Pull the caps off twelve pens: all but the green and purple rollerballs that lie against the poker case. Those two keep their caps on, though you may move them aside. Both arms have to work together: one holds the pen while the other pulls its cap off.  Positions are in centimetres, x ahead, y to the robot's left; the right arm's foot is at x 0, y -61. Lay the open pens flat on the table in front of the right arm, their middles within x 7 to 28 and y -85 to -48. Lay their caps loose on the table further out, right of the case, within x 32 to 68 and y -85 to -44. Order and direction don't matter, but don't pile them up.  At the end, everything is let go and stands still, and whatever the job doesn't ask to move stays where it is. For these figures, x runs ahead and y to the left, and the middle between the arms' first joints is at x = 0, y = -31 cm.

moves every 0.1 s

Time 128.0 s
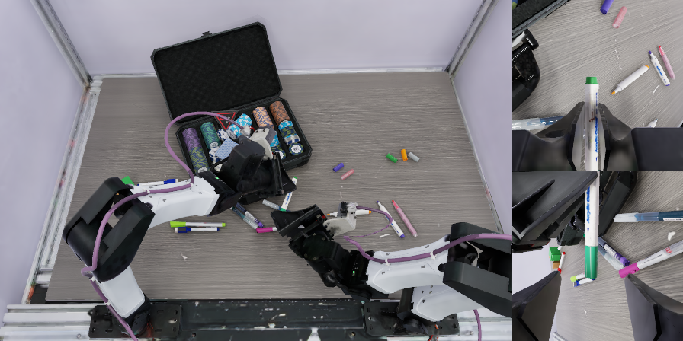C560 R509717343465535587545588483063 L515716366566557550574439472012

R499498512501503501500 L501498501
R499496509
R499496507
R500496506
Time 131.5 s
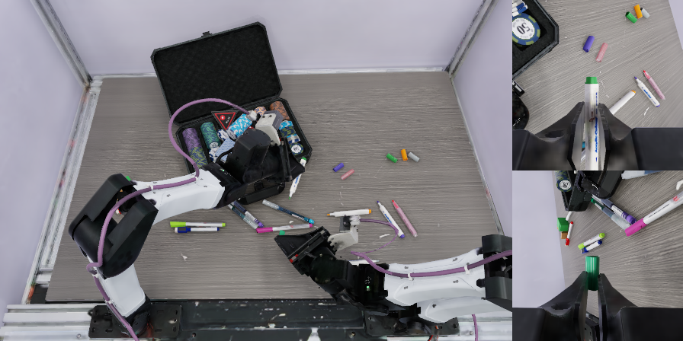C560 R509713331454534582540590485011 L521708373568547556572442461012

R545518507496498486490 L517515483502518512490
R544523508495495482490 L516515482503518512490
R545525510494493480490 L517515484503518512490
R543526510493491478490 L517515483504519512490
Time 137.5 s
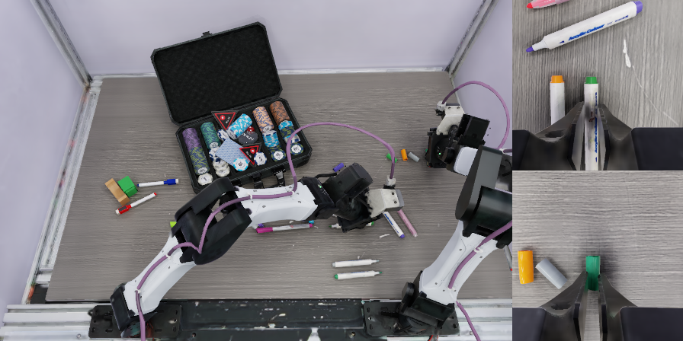C560 R611735397500571571600499501011 L561735348571570506508500400012

R498499501
hold
hold
hold
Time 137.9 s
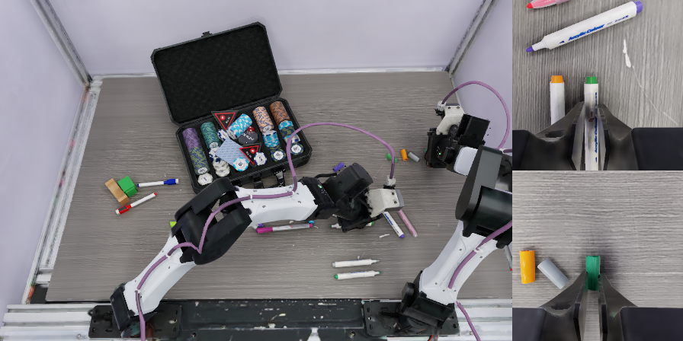C560 R611735397500571571600499501011 L561735348571570506508500400012

hold
R500499500500500500514 L499500499500500501514
R500499500500500500510 L499500500500500501510
R500499500500500500509 L499500500500500501509
hold
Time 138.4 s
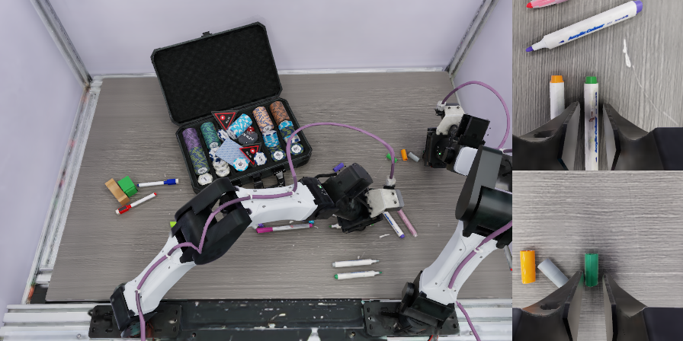C560 R611735397499571571600500501021 L561735348571570506508500400022

hold
hold
R500483500 L499483500
R500467500 L499467500
R492446496500501503500 L493444500
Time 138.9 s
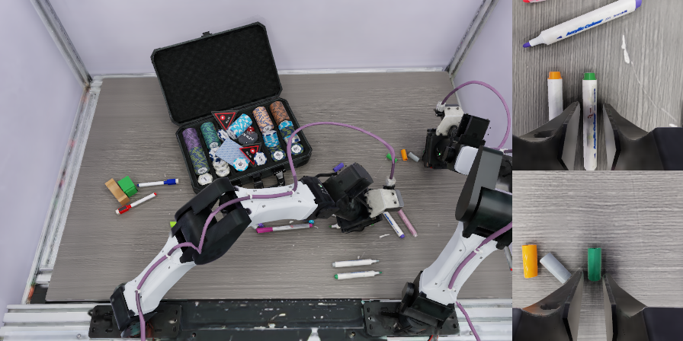C560 R610734396499573569600501501021 L560735347568573505508499400022

R485425494503502504500 L490422502
R487436496504502504500 L495425503503499496500
R477455489502503508500 L488428506504498495500
R467478483499504512500 L478444508503497496500
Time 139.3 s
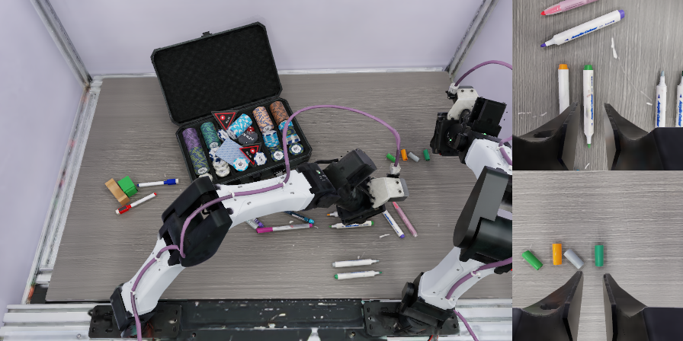C560 R608716395499569572600503500021 L558719346569572505508499400022

R456489476497504515500 L466457509501496499500
R463491479498504513500 L469469509501496500500
R465491480500504512500 L465477510501496500500
R466494482500505512500 L462484508501496499500
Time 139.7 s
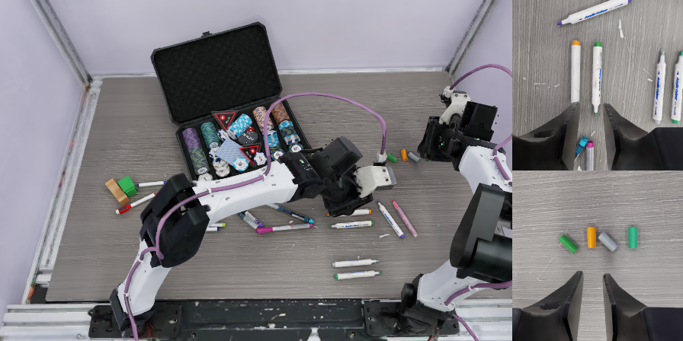C560 R598714388493570571599513497021 L548713348567574507512499401022

R461499478500506514500 L454489508501496500500
R468496484501505511500 L466484509502497498500
R473494488502505510500 L471480512504497495500
R477493492503505509500 L470481510504498495500
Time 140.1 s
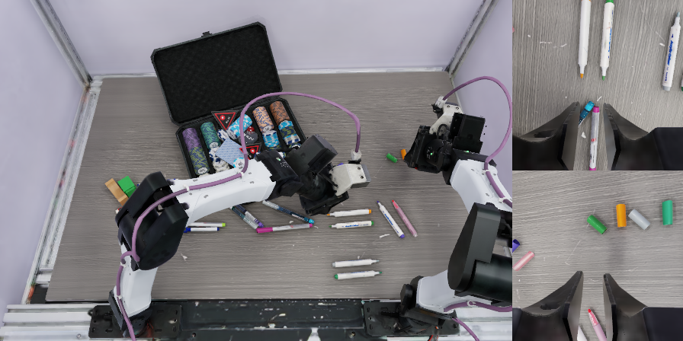C560 R589714382488570570597523493021 L535714349564577509516498401022

R475495490502504509500 L461487509503497496500
R479495493503504508500 L471484511503497496500
R480493494503504508505 L472483513504497495500
R479493493504504508505 L471484511504498495500
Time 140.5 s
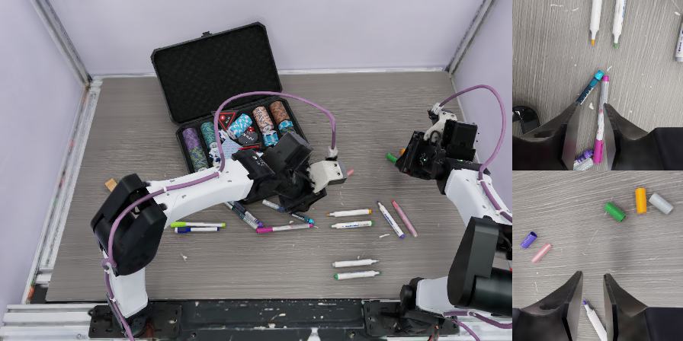C560 R584715379486569571595529491023 L523714351562578511520498402022

R475494491503504509500 L462490509503498496500
R479494494503503507500 L472487510503498496500
R480493495504504507500 L473486511504498495500
R479494494504505508500 L471488509504498496500
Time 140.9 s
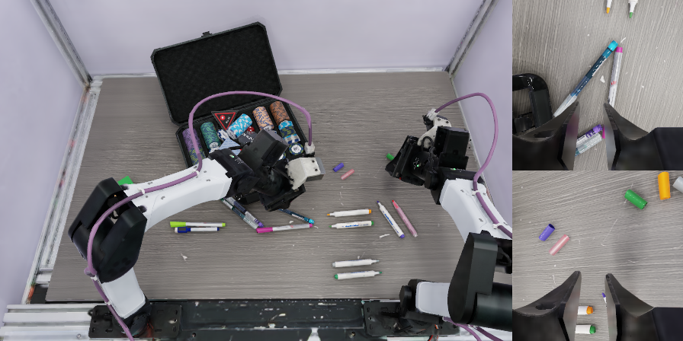C560 R578714376483568571593535490025 L513714353561578514523499403022

R476496490503505509500 L461493507503498497500
R482494494503505506500 L471490508503498497500
R484494496504505506506 L472490508503499497505
R483495495503506506506 L470492506502499498505
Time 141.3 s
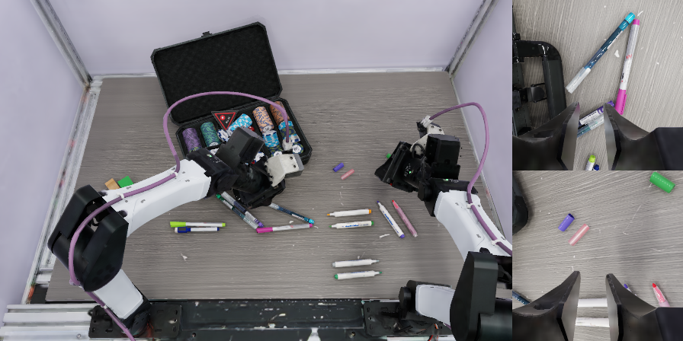C560 R570714372478565572590543489028 L501714356561578517527500404024

R480497491503506507500 L459497505501498499500
R485496494503506506500 L468495505
R486495495504507506500 L468495504501499499500
R485496495503507506500 L468496502501500499500
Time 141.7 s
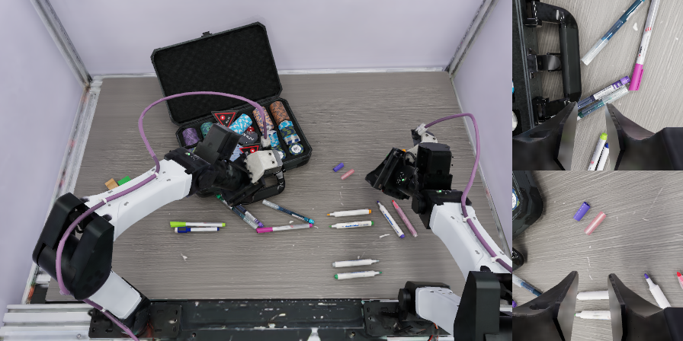C560 R564714368475563573587548488030 L490714358560578520531501405026

R480496492503507507500 L458499502500499500500
R486496496503506506500 L467497501
R488495496503507506506 L468496501500500500500
R487496496503508506506 L468498500500500499500
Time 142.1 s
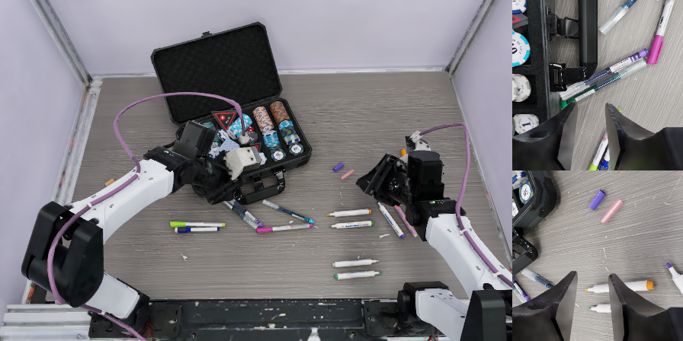C560 R559714364472561574583553487033 L478714360558579522534501406026

R481497492503508507500 L459500500499499500500
R486496495504507506500 L467499500
R488496496504508506500 L469498499500500500500
R488496497504509507500 L468499498500501499500
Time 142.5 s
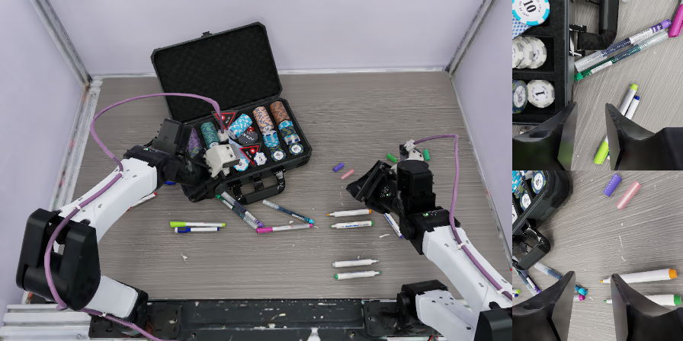C560 R553714361470559575580558486035 L467715362556580524538501407026

R482497494504508508500 L460500499499500499500
R488496497503508506500 L468499499
R490495498503509506506 L470499498499501500506
R490495499504509506506 L470499497499501500506
